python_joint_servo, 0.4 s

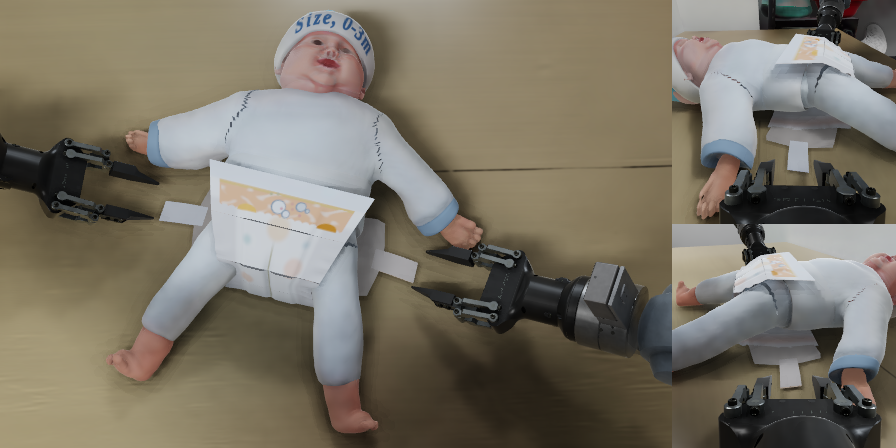R joints -159 -33 65 107 56 29 7, 357 -73 27, 38 80 -46, 90 -43 0, 45. L joints 167 44 -81 -42 -85 -45 82, 461 259 28, -11 -88 -47, -99 13 -1, 43. Camera 101 44 948, 33 -1 -94, -4 -100 0
right.servo_j([-2.769, -0.583, 1.133, 1.874, 0.974, 0.501, 0.121])
right.gripper.move(0.045)
left.servo_j([2.910, 0.775, -1.422, -0.739, -1.489, -0.793, 1.425])
left.gripper.move(0.043)

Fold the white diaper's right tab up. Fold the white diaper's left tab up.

right.servo_j([-2.809, -0.697, 1.137, 1.797, 1.003, 0.528, 0.142])
right.gripper.move(0.039)
left.servo_j([2.944, 0.820, -1.406, -0.745, -1.464, -0.811, 1.369])
left.gripper.move(0.039)
